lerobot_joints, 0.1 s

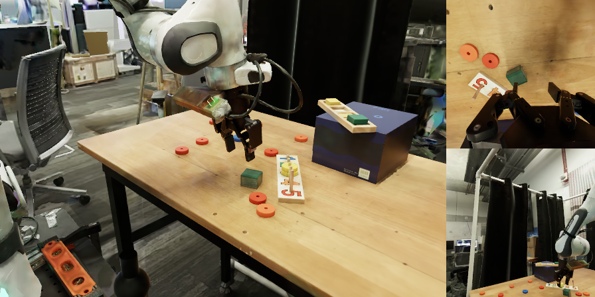R joints 2 -2 -6 -146 2 157 -6, 506 -35 69, 21 0 -98, 2 100 0, 59. Camera 12 -583 397, 58 71 -40, 78 -63 0
{"j1.pos": 2.0, "j2.pos": -1.5, "j3.pos": -6.1, "j4.pos": -146.1, "j5.pos": 2.0, "j6.pos": 157.1, "j7.pos": -5.7, "grip.pos": 72}

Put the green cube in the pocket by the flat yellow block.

{"j1.pos": 1.9, "j2.pos": -0.9, "j3.pos": -6.3, "j4.pos": -145.5, "j5.pos": 2.8, "j6.pos": 156.9, "j7.pos": -8.6, "grip.pos": 71}
